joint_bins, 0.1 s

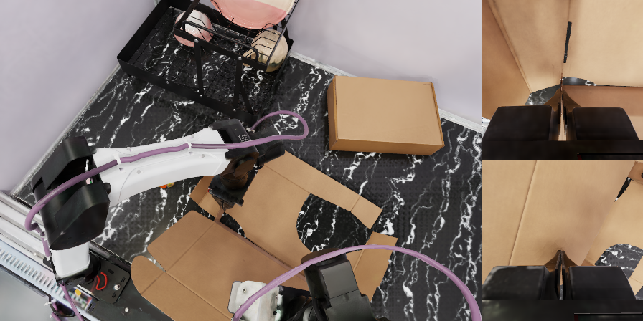R joints 43 72 62 -66 -30 -59, 127 -102 154, -18 51 -84, 96 29 -3, 0. L joints -35 118 90 -65 2 -33, 270 88 46, -6 0 -100, -3 -100 0, 1. Camera 146 -20 750, 31 17 -94, 45 -89 -1

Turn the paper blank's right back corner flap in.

128 128 128 128 128 128 0 128 129 129 127 128 128 0
